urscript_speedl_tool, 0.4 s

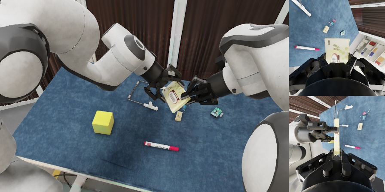R 149 596 510, -69 71 17, 69 71 -17, 19. L 111 646 579, 68 71 -17, 72 -60 35, 74. Camera 872, 0 75 66, 100 0 0

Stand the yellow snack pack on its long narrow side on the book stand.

speedl(in_tool([-0.001, 0.000, 0.000, 0.01, 0.00, 0.00]), a=5) # right
rq_move(254) # right
speedl(in_tool([0.000, -0.001, -0.002, 0.00, 0.00, 0.00]), a=5) # left
rq_move(153) # left
